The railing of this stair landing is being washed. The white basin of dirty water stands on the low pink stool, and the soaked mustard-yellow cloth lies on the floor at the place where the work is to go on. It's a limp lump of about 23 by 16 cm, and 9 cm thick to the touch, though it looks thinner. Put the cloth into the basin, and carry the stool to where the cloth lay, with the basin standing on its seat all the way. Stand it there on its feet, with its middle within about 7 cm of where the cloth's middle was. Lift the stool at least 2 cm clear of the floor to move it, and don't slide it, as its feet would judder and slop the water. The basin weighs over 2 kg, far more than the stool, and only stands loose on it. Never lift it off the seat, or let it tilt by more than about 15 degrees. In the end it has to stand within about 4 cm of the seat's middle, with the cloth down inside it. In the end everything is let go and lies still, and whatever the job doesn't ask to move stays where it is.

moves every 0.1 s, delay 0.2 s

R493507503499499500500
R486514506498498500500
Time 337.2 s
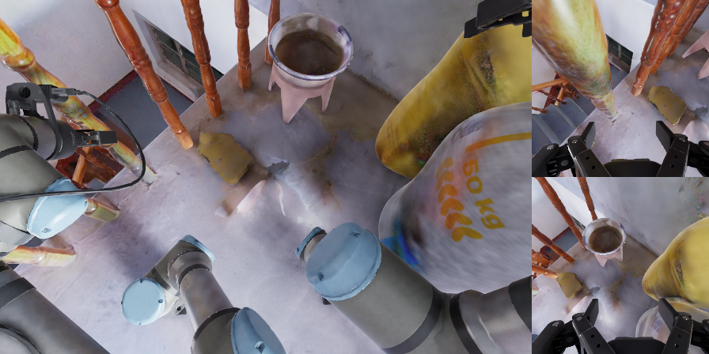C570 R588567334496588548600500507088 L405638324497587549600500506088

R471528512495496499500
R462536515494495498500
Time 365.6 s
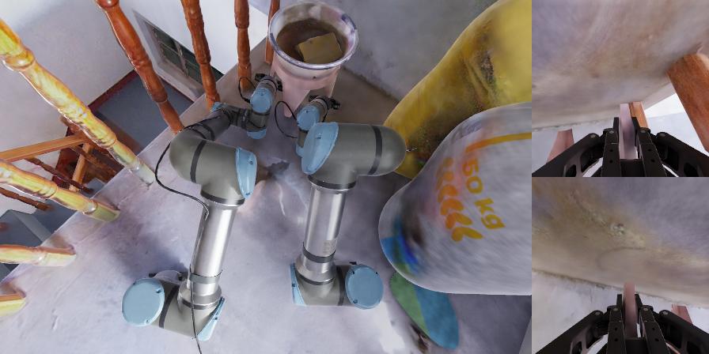C570 R580729427544556570411518542020 L518729452515557581406482530021

R499500498 L499499498
R498499497 L498498497
R496499492 L495498492500499500490
R494500489500499500490 L493499488
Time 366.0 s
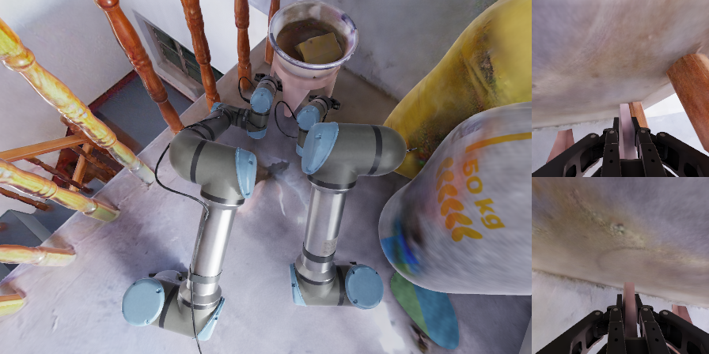C570 R580729427544556570411518542020 L517728452515556581406483530021

R491501485 L490500482500498500490
R489500483500498500490 L487500479
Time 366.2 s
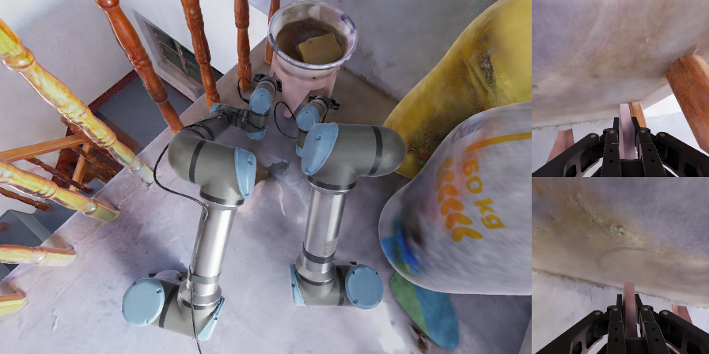C570 R579728425544557570411517542020 L516728450515556581406483529021

R486500478500497500490 L484500474500497500490
R484500475500497500490 L482500470
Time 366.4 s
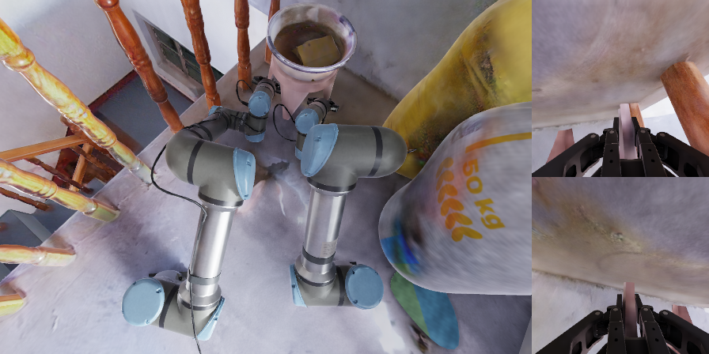C570 R577729423543557570410517541020 L514728446514556581406483528021

R481500473500497500490 L479500466500496500490
R479500471500497500490 L476501464500497500490
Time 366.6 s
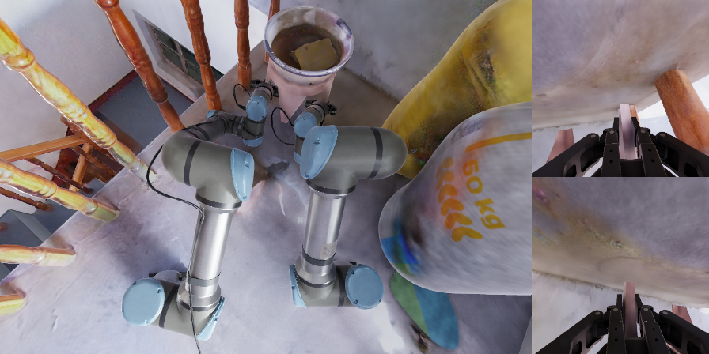C570 R574728418541556571409517539020 L511728441512556582405483526021

R477500468500497500490 L475501461500496500490
R474500466500496500490 L472501459499496500490
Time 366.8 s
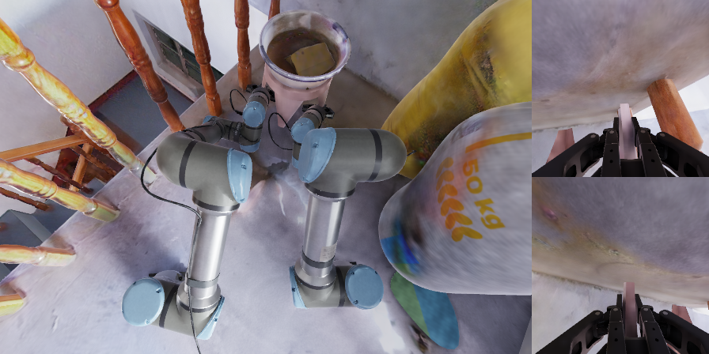C570 R570728413540557572409517537020 L507728434510556582405483524021

R472500465500496500490 L470501456499496500490
R471500464500496500490 L468501455500496500490
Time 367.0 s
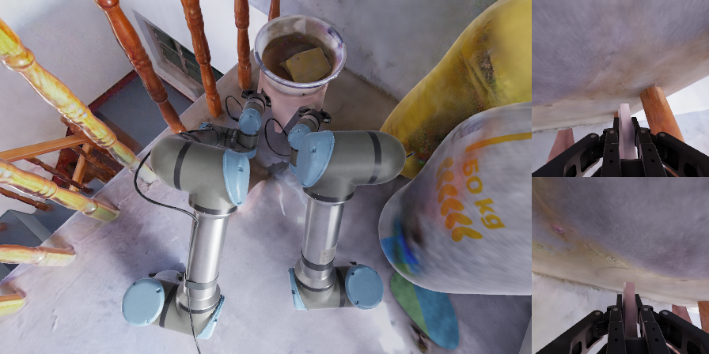C570 R566728407538557573408517535020 L501728427508556582404483522021

R469500463500496500490 L466501453500496500490
R468500463500496500490 L465501453500495500490
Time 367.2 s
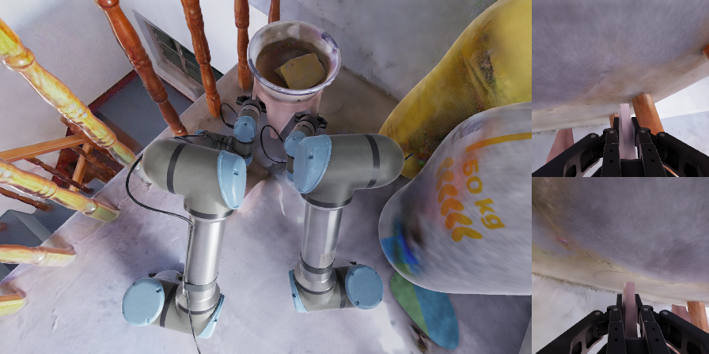C570 R560728401536557574407517532020 L495728419507556582403483519021

R466500463500495500490 L464501452499495500490
R466501463500495500490 L463502453500495500490
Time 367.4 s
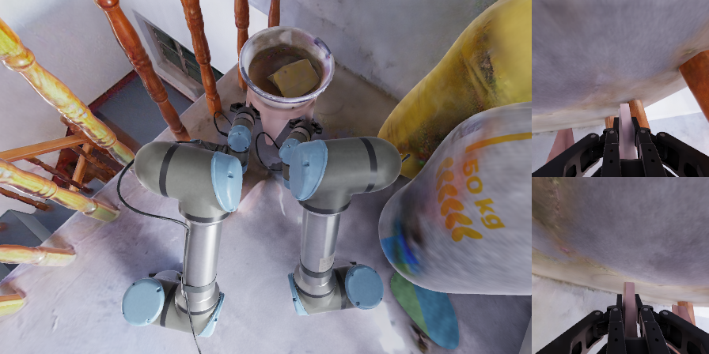C570 R554728395534557575406517530020 L489728410504556582403483517021

R464500463500495500490 L462501453500496500490
R464500464500496500490 L462501454500496500490
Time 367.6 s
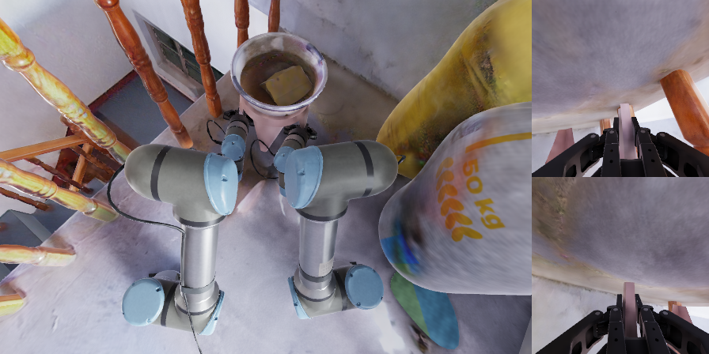C570 R548728388532557576405517526020 L482728402501557582402483513021

R464500466500496500490 L463501456499496500490
R465501467500496500490 L463502457499495500490
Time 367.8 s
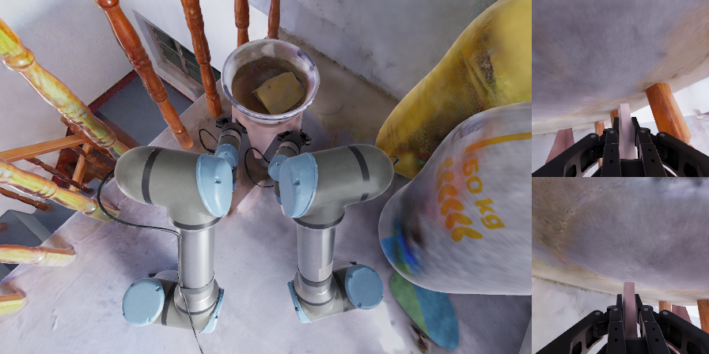C570 R541728382529557577404517524020 L474728394499556583402483511021

R465501469500496500490 L464502459500496500490
R466500470500496500490 L465502461500496500490
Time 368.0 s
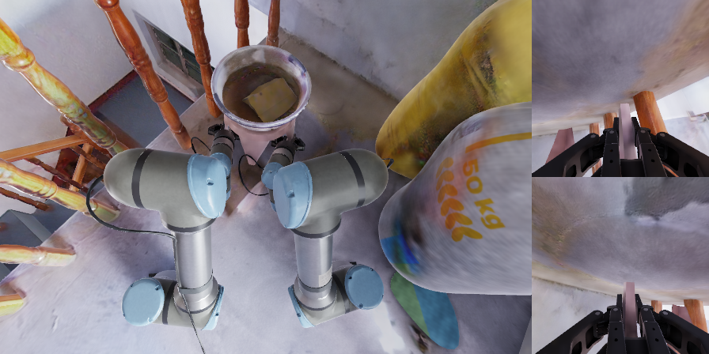C570 R534728376527557578404517521020 L467728386497557582402483508021

R468500472500496500490 L467502464500497500490
R469501474500497500490 L469502466499497500490
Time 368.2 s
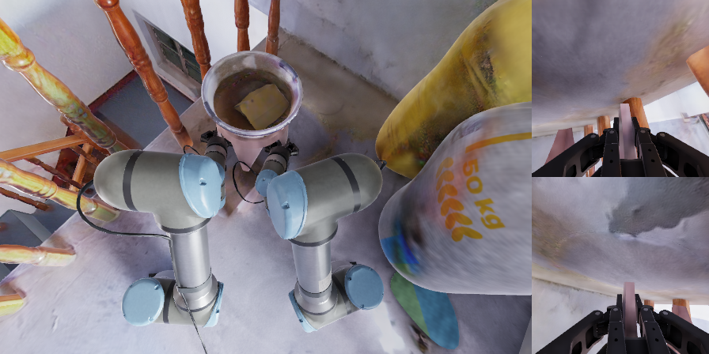C570 R527728371525557579403517519020 L460727379495556583402483505021

R471501477500497499490 L471502470499497500490
R473501479500497499490 L473502472499497500490
